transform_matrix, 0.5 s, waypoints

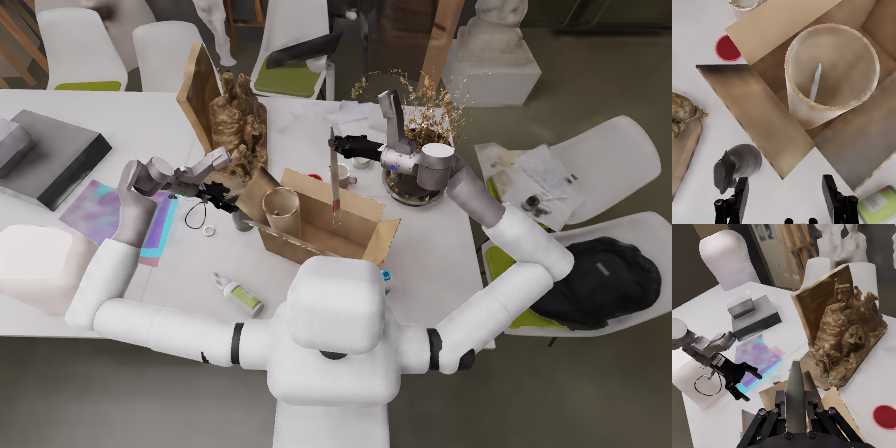R 463 11 564, 48 84 -26, 78 -54 -33, 18. L 445 330 316, 28 -48 -83, -86 -50 -1, 69. Camera -140 2 1215, 49 0 -87, 3 -100 1
right matrix: 0.416 0.775 0.475 0.463 0.041 -0.538 0.842 0.011 0.909 -0.331 -0.255 0.564; gripper: 0.018
left matrix: 0.414 -0.865 0.284 0.445 -0.719 -0.502 -0.480 0.330 0.558 -0.006 -0.830 0.316; gripper: 0.069

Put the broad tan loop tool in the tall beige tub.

right matrix: 0.110 0.801 0.588 0.478 0.122 -0.598 0.792 0.199 0.986 -0.015 -0.164 0.547; gripper: 0.000
left matrix: 0.415 -0.865 0.283 0.445 -0.720 -0.502 -0.480 0.330 0.557 -0.005 -0.831 0.316; gripper: 0.070
